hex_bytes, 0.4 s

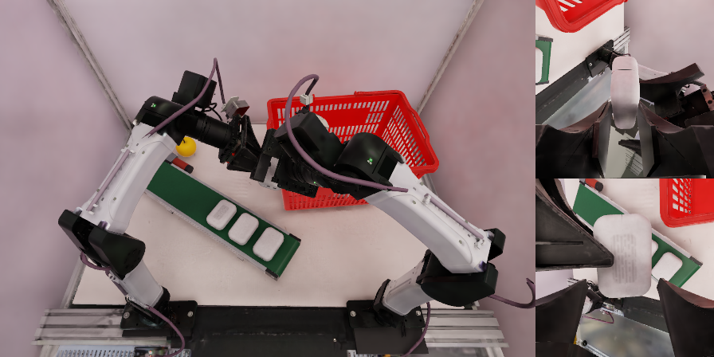R 0 517 353, -40 69 61, 86 50 0, 84. L -24 515 398, 84 54 3, 54 -84 1, 27. Camera 872, -2 83 56, 100 2 0

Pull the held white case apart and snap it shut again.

80780A76C80D7C87DF0007C27C76D36F17B97FAFFF
